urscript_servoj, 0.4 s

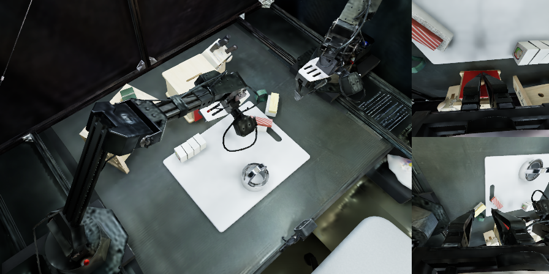R joints 18 -28 46 -5 59 -65, -58 -236 145, 0 21 -98, 6 98 21, 39. L joints 3 36 -16 19 68 88, 99 -43 58, 30 -2 -95, 5 100 0, 0. Camera -305 331 833, 39 -33 -86, -63 -77 0
servoj([0.3227, -0.4884, 0.8090, -0.0878, 1.0358, -1.1405]) # right
rq_move(91) # right
servoj([0.0583, 0.6211, -0.2847, 0.3336, 1.1932, 1.5372]) # left
rq_move(255) # left

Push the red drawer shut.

rq_move(86) # right
servoj([0.1001, 0.6293, -0.2917, 0.3369, 1.1831, 1.5746]) # left
